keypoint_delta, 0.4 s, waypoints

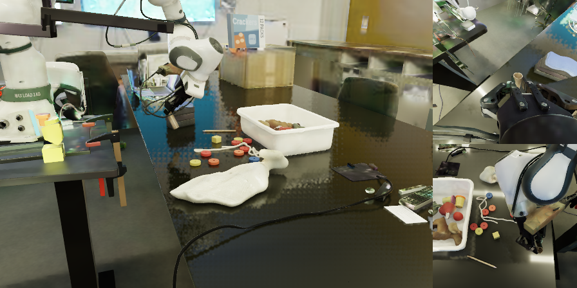R -185 339 1349, -54 74 39, 49 -10 86, 23. Camera 463, 0 33 94, 100 0 0

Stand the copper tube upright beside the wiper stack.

R497556539475397586461406540
